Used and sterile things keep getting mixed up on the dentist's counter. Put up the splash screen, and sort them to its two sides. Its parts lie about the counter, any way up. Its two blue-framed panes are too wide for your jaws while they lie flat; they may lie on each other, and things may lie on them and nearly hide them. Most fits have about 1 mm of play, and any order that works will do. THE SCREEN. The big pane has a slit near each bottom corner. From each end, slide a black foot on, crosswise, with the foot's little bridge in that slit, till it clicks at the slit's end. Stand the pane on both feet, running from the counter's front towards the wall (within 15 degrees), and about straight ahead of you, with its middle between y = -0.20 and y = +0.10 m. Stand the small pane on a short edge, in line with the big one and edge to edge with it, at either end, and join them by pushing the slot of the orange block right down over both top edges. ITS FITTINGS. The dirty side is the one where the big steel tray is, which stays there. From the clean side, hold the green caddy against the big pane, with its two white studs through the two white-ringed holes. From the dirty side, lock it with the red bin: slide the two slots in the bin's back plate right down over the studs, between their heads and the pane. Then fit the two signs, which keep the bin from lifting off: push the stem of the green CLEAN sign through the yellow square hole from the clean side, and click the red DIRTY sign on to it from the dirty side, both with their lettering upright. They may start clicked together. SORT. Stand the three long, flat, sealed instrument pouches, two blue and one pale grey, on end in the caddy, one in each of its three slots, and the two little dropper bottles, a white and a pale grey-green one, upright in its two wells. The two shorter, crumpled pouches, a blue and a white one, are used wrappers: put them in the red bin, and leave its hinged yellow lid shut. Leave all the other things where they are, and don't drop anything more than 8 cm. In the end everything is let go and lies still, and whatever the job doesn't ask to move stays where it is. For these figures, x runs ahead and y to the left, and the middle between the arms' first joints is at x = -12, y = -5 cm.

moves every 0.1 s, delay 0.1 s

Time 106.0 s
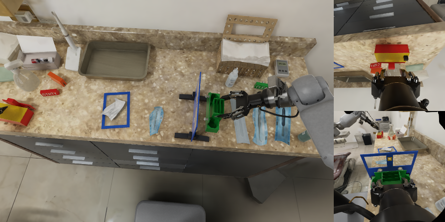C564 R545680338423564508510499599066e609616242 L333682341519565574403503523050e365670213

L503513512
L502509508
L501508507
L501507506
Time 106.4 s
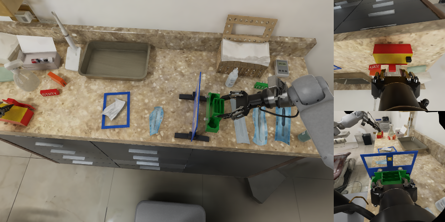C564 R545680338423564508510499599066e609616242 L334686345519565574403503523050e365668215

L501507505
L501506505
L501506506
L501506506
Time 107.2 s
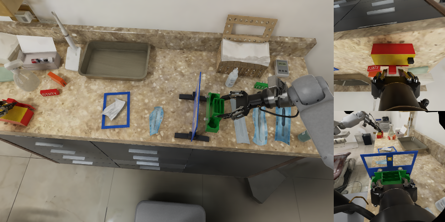C564 R545680338423564508510499599066e609616242 L335690349519565573403503523039e365666217

L500501500500500500473
L500501500500500500473
L500501500500500500473
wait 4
R492512502 L501486499
R484525503 L501471499
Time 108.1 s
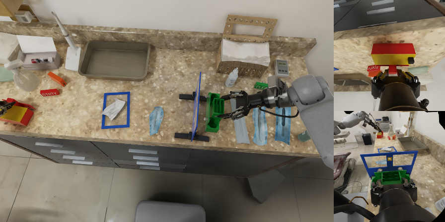C564 R545681338423564509511499599066e609616242 L335689349519566573403503523028e365666217

R486521499 L501472502
R493508496 L514474503502504500490
R498500499 L526478500501506500490
L535480501501508501490
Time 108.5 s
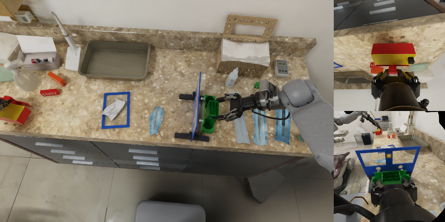C564 R541687339423564509511499599066e609617244 L338682348521567572403504525028e366663218

L540485502502510501490
L539491500501509500490
L526493500501506500490
L527493500501506500490
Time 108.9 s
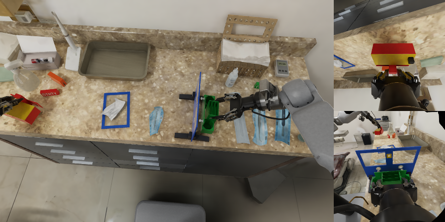C564 R541687339423564509511499599066e608617244 L352679348528566569407503536028e365664218

L533493500501508500490
L540493499501509500490
L527493500501506500490
Re504504500 L527493500501506500490
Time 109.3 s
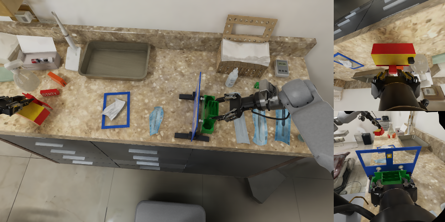C564 R541687339423564509510499599066e608617244 L363678348535566566410503544028e365664217

Re504504500 L533493499501507500490
L541492499501510500490
L527493499501506500490
L526494500501506500490
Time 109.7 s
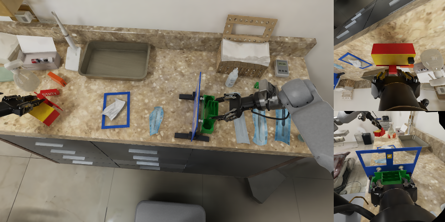C564 R541686338423564509510499599066e609617244 L375677347541566563415503553028e365664217

L533493499501508500490
L540493499500509501490
L527495499500506501490
L527495499501506500490
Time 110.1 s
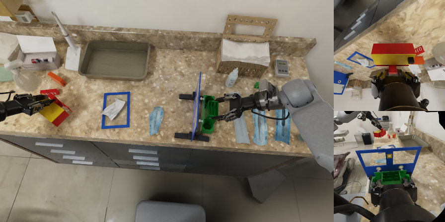C564 R541687338423564509510499599066e609617244 L387676347547566559420503560028e366662218

L533494499501508499490
L540494499500510500490e502485505
L526494500500506501490e502487503
L524495499501505501490
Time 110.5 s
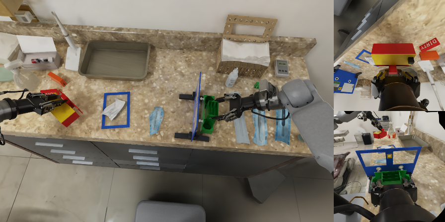C564 R541687338423564509510499599066e609618244 L399676346553566553427504568028e366659220

L532493499501507500490
L540494498501510501490
L526496499501506501490
L525496499500506500490
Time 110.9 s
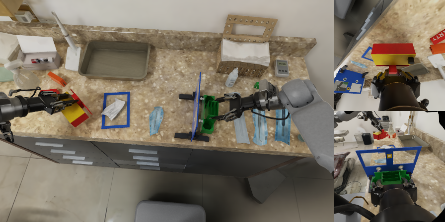C564 R541687338423564509510499599066e609618244 L410675346557566549434503575028e367655222

L532494499500508500490e505480506
L539493499501509500490e507476508
Re504504501 L524495499501505501490
Re504504501 L524496498500506501490
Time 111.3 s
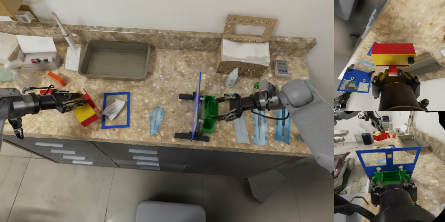C564 R541687338423564509510499599066e609618244 L422674345562566543441503581028e369649225

L532494499501508500490
L539494499501509500490
L525496499500505500490
L525496498500506501490e508481507
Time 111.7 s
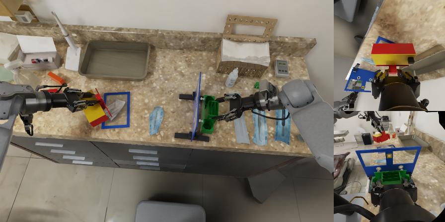C564 R541687338423564509510499599066e610618244 L434673345566566537449503586028e371644228

L532495499501508500490e511477510
L537494499501509501490
L524496499500505501490
L526496498500505500490
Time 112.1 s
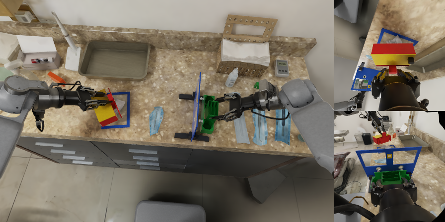C564 R541687338423564509510499599066e610618244 L445673344569566530458503591028e375637232

L533495499501507500490
L540495498501510500490e516480517
L526495498500507500490e512484511
L523497499500505501490
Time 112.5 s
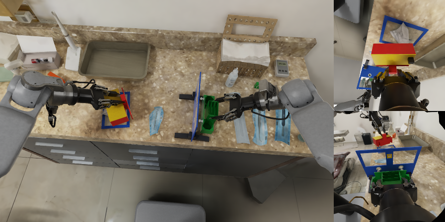C564 R541687338423564509510499599066e610618244 L458672343572566523467503594028e379632238

L530496500501507500490
L539494498501509500490
L525495499500506500490
L525495499500506500490
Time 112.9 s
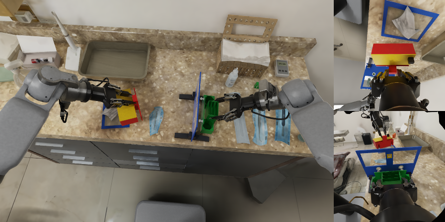C564 R541687338423564509510499599066e610618244 L469671343573566517476503597028e384628243

L532494500501507500490
L540493498501509500490
L526494499500506500490
L524495500500506500490
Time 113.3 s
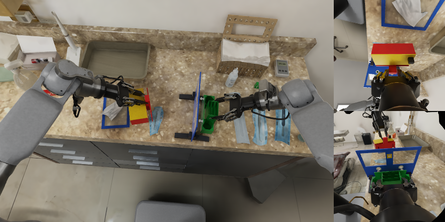C564 R541687338423564509510499599066e610618244 L481671342574566510485503599028e390625250

L531494500501507499490
L540494498501509500490
L526495498500506500490e518492513
Re503504501 L525495499500506500490
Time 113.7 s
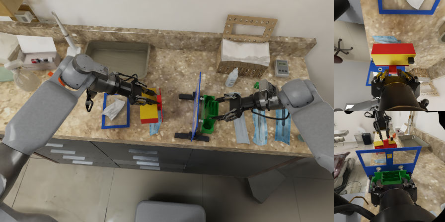C564 R541687338423564509510499599066e610619243 L492670342575566502494503600028e397623256

Re504504501 L530495500501507500490
L537494498501508499490
L526494498500506499490
L521495500500505500490
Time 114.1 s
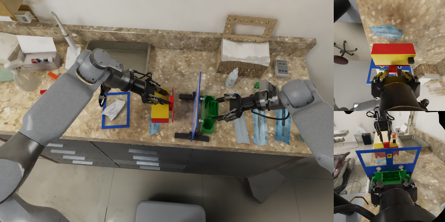C564 R541687338423564509510499599066e611619243 L504669341575566496503503600028e405621262

L520495500501505500490
L521495499501505499490
L517495499500504499490
L513495499
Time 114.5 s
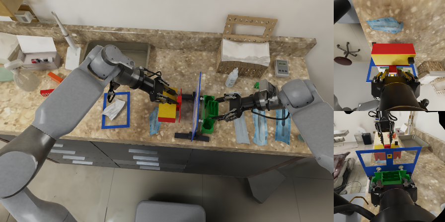C564 R541687338423564509510499599066e611619243 L511669341574567491510503600028e411620266

L511495499501502500490
L510495499501502500490
L510495499500503499490
L510495499
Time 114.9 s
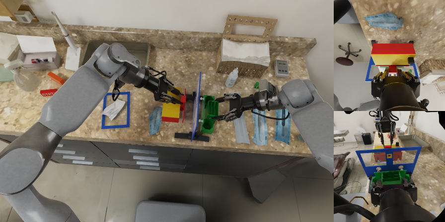C564 R541687338423564509510499599066e611619243 L514669341574567490512503599028e414620268

L510496500501502499490
L507496499
L504496499
L503496500
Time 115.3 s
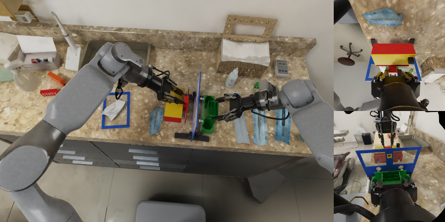C564 R541687338423564509510499599066e611619243 L517669341574566487514503599028e416620270

L503496500
L502497500
L501498500
hold
